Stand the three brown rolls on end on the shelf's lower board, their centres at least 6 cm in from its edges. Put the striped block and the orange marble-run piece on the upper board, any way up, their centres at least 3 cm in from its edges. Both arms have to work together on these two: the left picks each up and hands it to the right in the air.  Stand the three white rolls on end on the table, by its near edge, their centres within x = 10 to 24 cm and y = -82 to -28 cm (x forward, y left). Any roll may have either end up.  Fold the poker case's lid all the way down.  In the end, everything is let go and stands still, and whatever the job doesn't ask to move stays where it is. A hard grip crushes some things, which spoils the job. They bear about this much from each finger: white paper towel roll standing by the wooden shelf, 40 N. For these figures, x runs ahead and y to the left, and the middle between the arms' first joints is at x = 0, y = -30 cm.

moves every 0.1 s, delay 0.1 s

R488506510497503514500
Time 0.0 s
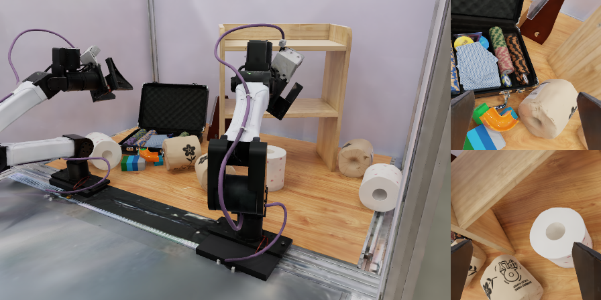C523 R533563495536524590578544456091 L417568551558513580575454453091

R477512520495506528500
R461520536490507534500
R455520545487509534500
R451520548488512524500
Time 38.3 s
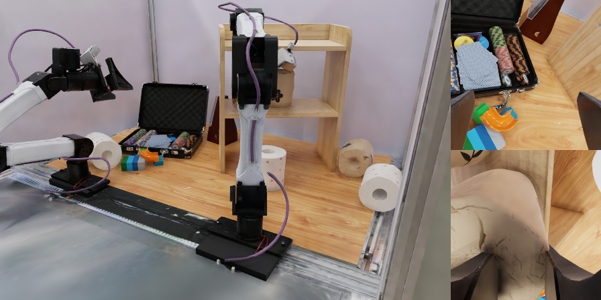C523 R526564530536578551504554416036 L417568551558513580575454453091

R499500500500500500514
R499500499500500500513
hold
hold
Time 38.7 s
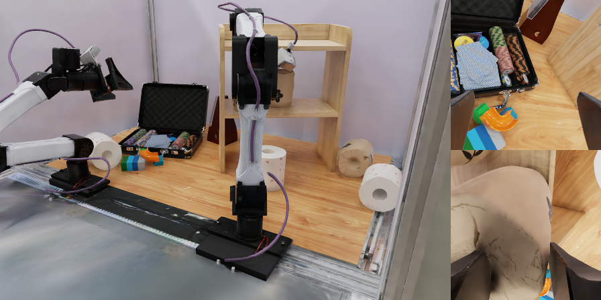C523 R525564531536578552504554416048 L417568551558513580575454453091

hold
hold
R500492509508500502515
R499484519516501503515
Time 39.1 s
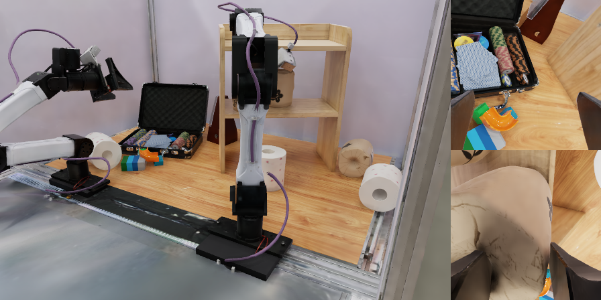C523 R525564531536577552503555416052 L417568551558513580575454453091

R498482524521500503525
R498481526524500502515
R498486526523500502521
R499491528521500501511
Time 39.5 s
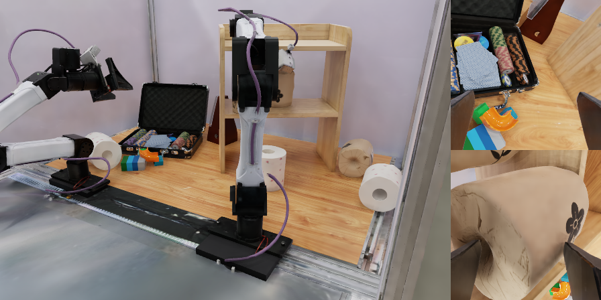C523 R525562536535569563502567426078 L417568551558513580575454453091

R498487524524499501511
R498483517528499501500
R498478503530499501500
R499470494533499501500
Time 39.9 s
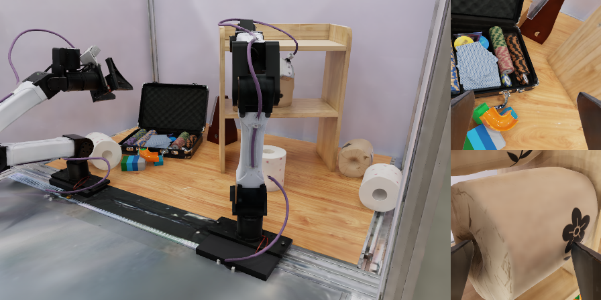C523 R525564540535557575501579439090 L417568551558513580575454453091

R499469490533499501500
R500475488532499501500
R500486492530499501500
R499494495529499500500
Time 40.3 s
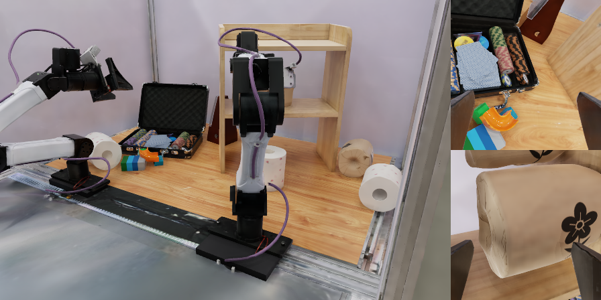C523 R525561534535531588500594467090 L417568551558513580575454453091

R499492500522499500500
R499486504516499500500
R499477505511499499500
R499482504507499499500
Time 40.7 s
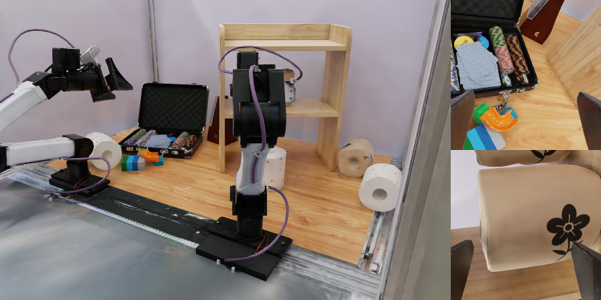C523 R525561534535517592500598482090 L417568551558513580575454453091

R499490502504499499500
R499494502
R499495501
R499498501
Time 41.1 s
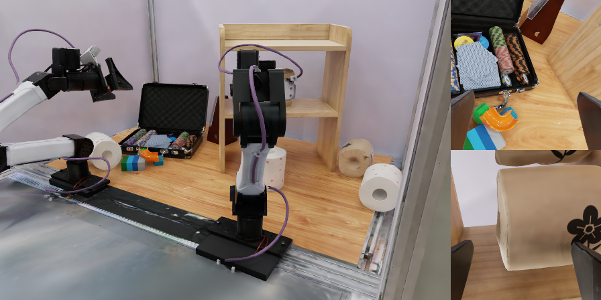C523 R525559534535514593500599485090 L417568551558513580575454453091

hold
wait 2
R501488508502500499500
R502476516506501498500
R502477522505501498500
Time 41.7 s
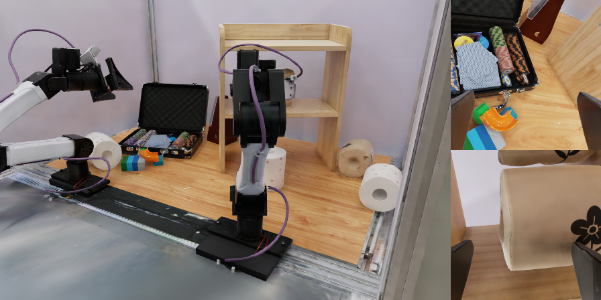C523 R525559535535513593500599486090 L417568551558513580575454453091

R501480524505501499500
R501486519504501499500
R500490516503500499500
R500491513
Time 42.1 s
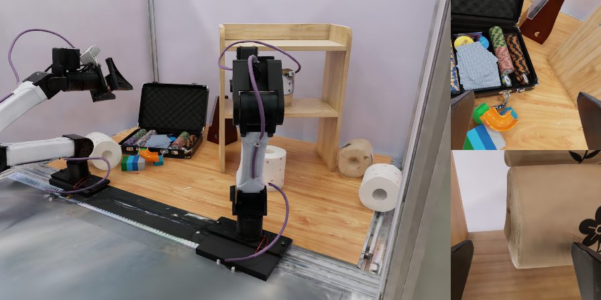C523 R525557541535512593500599487090 L417568551558513580575454453091

R500492511501500500500
R500493509
R500494508
R500497506500500500500
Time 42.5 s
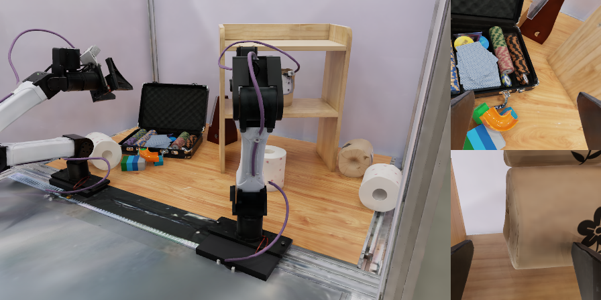C523 R525557544535512593501599487090 L417568551558513580575454453091

R500500506499500500500
R500511501495500500500
R501522497492500500500
R501522493492500500500
